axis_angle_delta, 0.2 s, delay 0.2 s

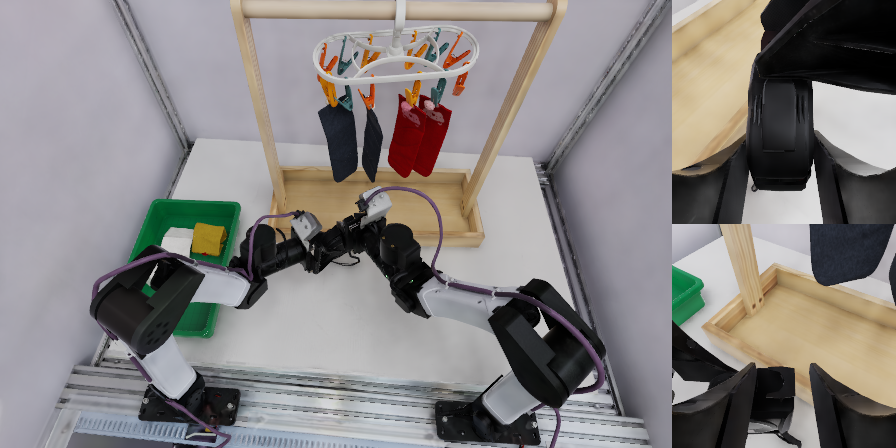R 375 -8 188, 83 55 -11, 55 -83 -3, 41. L 347 30 126, 55 -82 -14, -83 -55 1, 44. Camera -107 -13 889, 56 4 -83, 6 -100 -1

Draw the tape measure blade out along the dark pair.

right position: 0.0 0.0 0.0; gripper: 0.0
left gripper: 0.0
